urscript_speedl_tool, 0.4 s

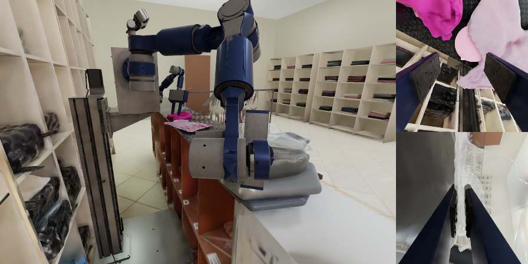R 151 179 498, 24 27 93, 7 -96 26, 7. L -167 252 1383, -16 97 -20, 79 0 -61, 56. Camera 320, 0 28 96, 100 0 0

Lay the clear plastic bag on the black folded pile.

speedl(in_tool([0.000, -0.019, 0.010, -0.01, 0.01, 0.01]), a=5) # right
rq_move(159) # right
speedl(in_tool([0.000, 0.000, 0.000, 0.00, 0.00, 0.00]), a=5) # left
rq_move(90) # left
